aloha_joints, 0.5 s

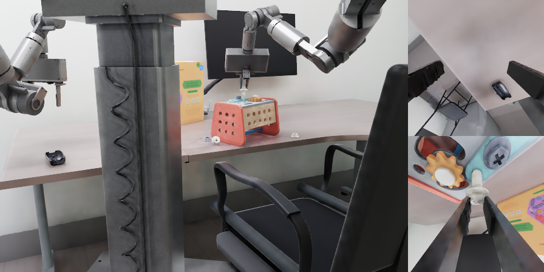R joints 158 -72 -133 -66 28 90 -149, 684 -187 215, 54 11 -84, -17 99 2, 18. L joints 56 72 -87 -105 -13 142 -21, 411 549 170, -2 2 -100, 4 -100 -2, 96. Camera -810 -273 369, 96 16 -24, 17 -99 -1
[0.972, 1.255, -1.520, -1.841, -0.233, 2.481, -0.375, 1.00, 2.751, -1.250, -2.319, -1.147, 0.488, 1.568, -2.604, 0.19]

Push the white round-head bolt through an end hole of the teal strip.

[0.972, 1.255, -1.520, -1.841, -0.233, 2.481, -0.375, 1.00, 2.705, -1.242, -2.306, -1.205, 0.432, 1.534, -2.589, 0.00]
